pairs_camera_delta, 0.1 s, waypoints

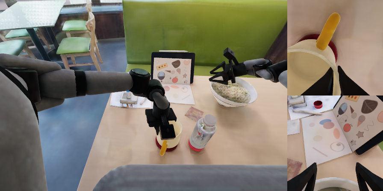R 333 -96 688, -77 16 62, 39 -66 64, 57. L 57 142 549, -3 85 52, -99 5 -12, 6. Base. Camera 565, 0 -70 -72

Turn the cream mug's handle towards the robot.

R: position x=+1 y=-1 z=+0 rotation rx=+0.2 ry=+0.6 rz=+0.4 grip=+1 | L: rotation rx=-0.2 ry=+0.0 rz=+0.0 grip=-6 | base forward=+0 left=+0 turn_left=+0.0
